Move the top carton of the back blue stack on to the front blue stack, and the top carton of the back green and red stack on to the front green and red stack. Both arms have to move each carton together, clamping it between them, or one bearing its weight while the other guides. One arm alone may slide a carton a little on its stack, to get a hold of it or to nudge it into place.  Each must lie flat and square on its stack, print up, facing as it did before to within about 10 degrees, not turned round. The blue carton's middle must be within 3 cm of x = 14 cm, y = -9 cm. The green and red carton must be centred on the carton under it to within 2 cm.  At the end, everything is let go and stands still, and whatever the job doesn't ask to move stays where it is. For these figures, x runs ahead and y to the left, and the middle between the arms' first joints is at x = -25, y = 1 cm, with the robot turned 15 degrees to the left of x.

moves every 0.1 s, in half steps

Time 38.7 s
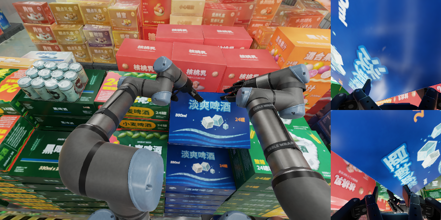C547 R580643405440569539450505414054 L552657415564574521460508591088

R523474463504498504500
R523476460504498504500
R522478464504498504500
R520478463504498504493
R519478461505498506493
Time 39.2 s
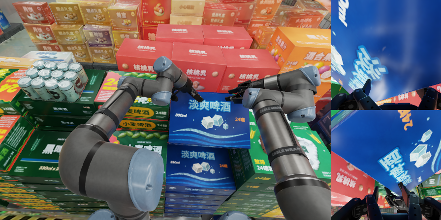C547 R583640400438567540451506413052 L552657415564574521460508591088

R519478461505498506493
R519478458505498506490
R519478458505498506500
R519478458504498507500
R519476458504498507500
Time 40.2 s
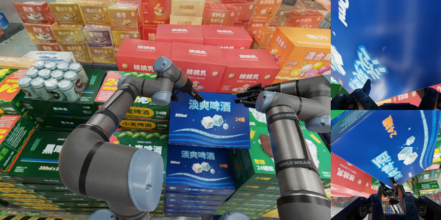C547 R589634388433561542452507413037 L552657415564574521460508591088

R515478457507498507500
R515478457507498507500
R514478455507498507500
R512480460505498506500
R512480460507500505492
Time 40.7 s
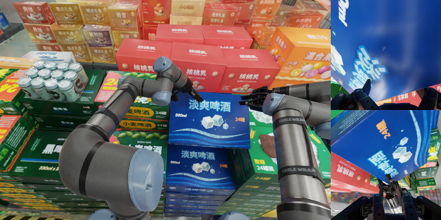C547 R591630382430558543453508412032 L552657415564574521460508591088

R511480458508500506492
R509480457508500506492
R509480454510498508490
R509482454508498509500
R509482454508498509500
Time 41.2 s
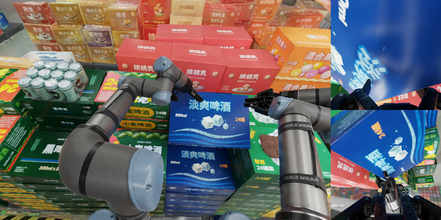C547 R593628376428553545453510412023 L552657415564574521460508591088

R509482454508498509500
R508482458507500507500
R506484456508500506489
R505486455510500508489
R504486453510498508489
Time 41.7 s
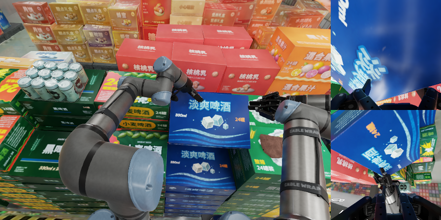C547 R594625369426549547453512413018 L552657415564574521460508591088

R502488452511498509490
R504488451511498509500
R504488451511500509500
R504488451511500509500
R500492462510500508500
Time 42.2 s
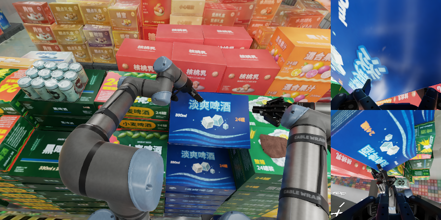C547 R595623362424543548453514413011 L552657415564574521460508591088

R500496462510500508490
R498500462511500509489
R496502457512500511489
R497504455514500512490
R495504453512500513500
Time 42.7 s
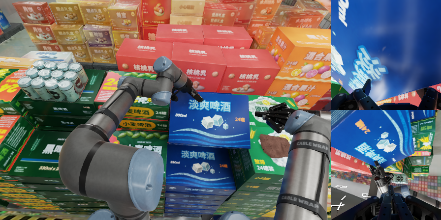C547 R595623356422536551452517414000 L552657415564574521460508591088

R495508453512500513500
R494512454512500513500
R492516456512500513500
R491520457512500513500
R492516467511500509500
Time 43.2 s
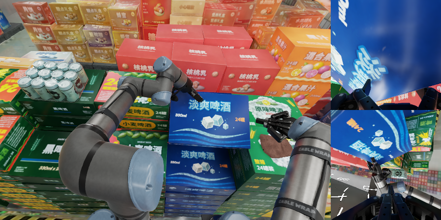C547 R594625349419528552451519415000 L552657415564574521460508591088

R489518470511500512500
R487520471511502512500
R486524470512502513500
R486524470512502513500
R483526469511504515500
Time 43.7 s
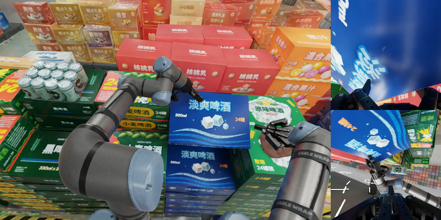C547 R592629345418520554450520416000 L552657415564574521460508591088

R482528471511504515500
R477530472511506515500
R480526475509506513500
R477526478509508513500
R477528480508508515500
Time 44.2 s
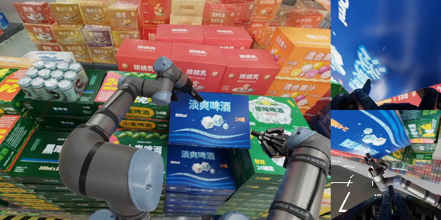C547 R589633341418511557446521418000 L552657415564574521460508591088

R474530480508510515500
R478526485506510513500
R476528489504510513500
R474530492502512511500
R472534493501514513500
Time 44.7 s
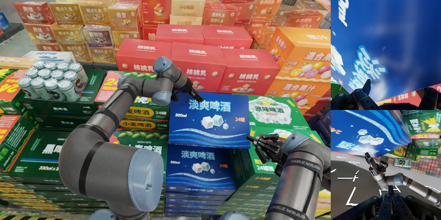C547 R586637339421503561440519422000 L552657415564574521460508591088

R473532494499514511500
R475534499495514510500
R474536502493514507500
R474540504491514505500
R474542507489514502500
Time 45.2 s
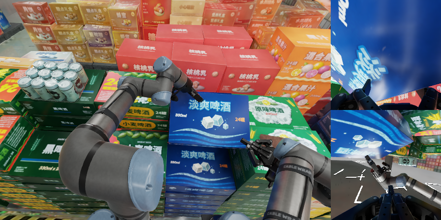C547 R582642339425500567434514426000 L552657415564574521460508591088

R476544509487514501500
R481536506490510501500
R481538506487510501500
R484540506486510499500
R483542508485510498500
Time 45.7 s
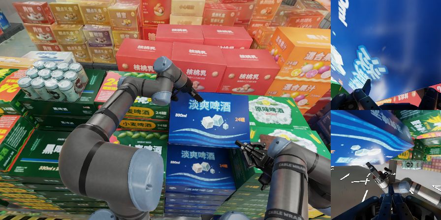C547 R579648340430504571430509430000 L552657415564574521460508591088

R483544508483510496500
R483546508483510496500
R483548508483510496500
R487542506486508496500
R488544505485508495500
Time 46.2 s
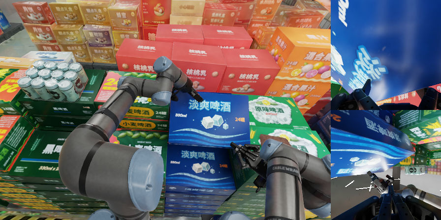C547 R576654341433511574426505433000 L552657415564574521460508591088

R490544504485508492500
R490546504483508491500
R490550504482508492500
R491550505482508492500
R491552505482508492500
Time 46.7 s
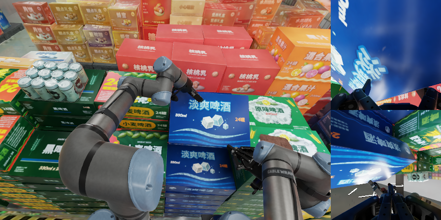C547 R575661342437520575424502435000 L552657415564574521460508591088

R493540504486506494500
R496540501486508491500
R499542501486508491500
R500546500485508489500
R500548500484508488500
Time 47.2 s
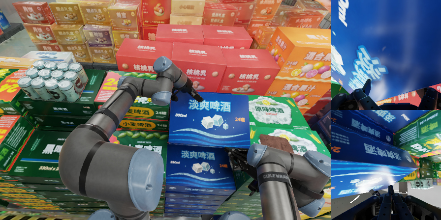C547 R574667343441529576421500438000 L552657415564574521460508591088

R500550500484510488500
R500548500485508489500
R504548502484510488500
R508548500485510487500
R511550501485512487500
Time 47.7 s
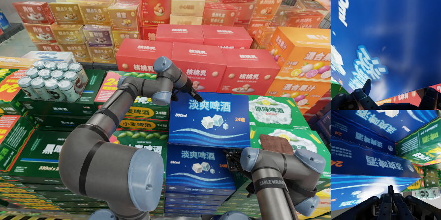C547 R575675343447539575418500442000 L552657415564574521460508591088

R514550501485512484500
R514550501485512484500
R518548502485512484500
R521546502488514484500
R525546504490514482500
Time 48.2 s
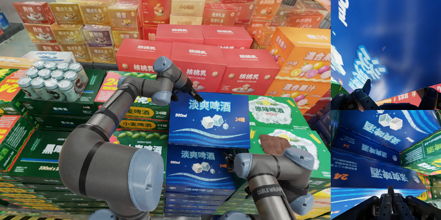C547 R577682343455548575415503447000 L552657415564574521460508591088

R528544504490516482500
R524536503492512485500
R527530506495512486500
R527526506495512486500
R528522507498512486500
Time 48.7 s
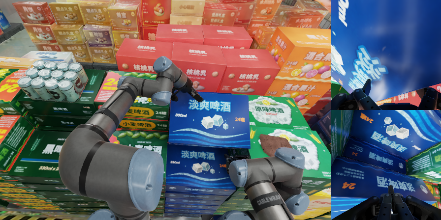C547 R581687344465555576412508453000 L552657415564574521460508591088

R528520507498512486500
R528518507499512487500
R525516507498510489500
R519512509499508493500
R512510513499506496500
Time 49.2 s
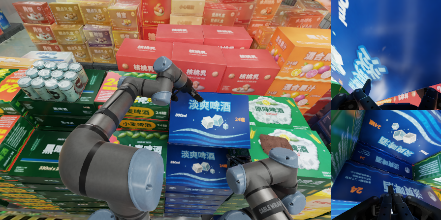C547 R585690345472557577410513458000 L552657415564574521460508591088

R509506516
R505506517
R505504517
R502502517
R501500513
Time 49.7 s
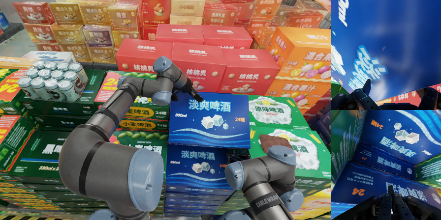C547 R586690348474558577410514459000 L552657415564574521460508591088

R501500513
R499500511
R499500511
R501500510
R501500510
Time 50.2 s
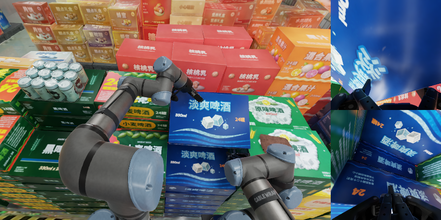C547 R586691349474558577410514459000 L552657415564574521460508591088

R501500510
R501500510
R501500510
R500500508
R500500508
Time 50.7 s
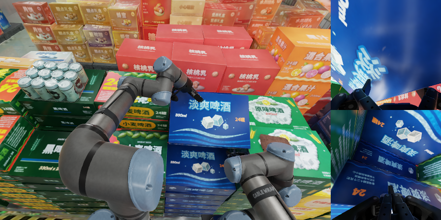C547 R586691351474558577410514459000 L552657415564574521460508591088

R500500508
R500500508
R500500508
R501500507
R501500504
